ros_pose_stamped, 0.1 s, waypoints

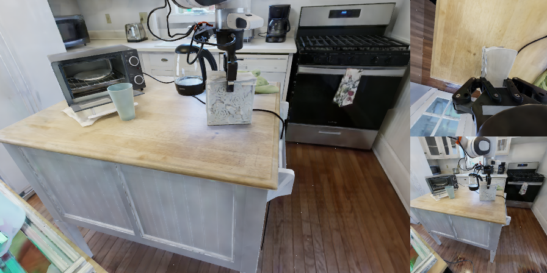R 633 -263 146, 0 0 -100, 83 55 0, 38. Camera 25 -564 383, 70 47 -53, 53 -85 -5
pose: {position: {x: 0.6325, y: -0.2631, z: 0.1462}, orientation: {x: -0.472, y: -0.881, z: -0.001, w: 0.001}}
gripper: {position: 0.0380}

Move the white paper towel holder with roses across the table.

pose: {position: {x: 0.6334, y: -0.2119, z: 0.1683}, orientation: {x: -0.554, y: -0.832, z: 0.001, w: 0.004}}
gripper: {position: 0.0001}
